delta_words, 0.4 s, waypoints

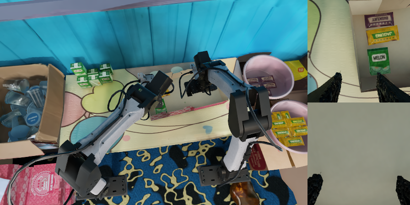R 202 857 379, -1 100 9, 97 -1 24, 93. L -35 728 284, -5 92 39, 99 1 11, 47. Camera 872, -1 94 35, 100 2 0

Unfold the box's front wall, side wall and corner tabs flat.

R down 4 near 4 tipnear 1 open 1 L down 1 tipaway 0 close 1
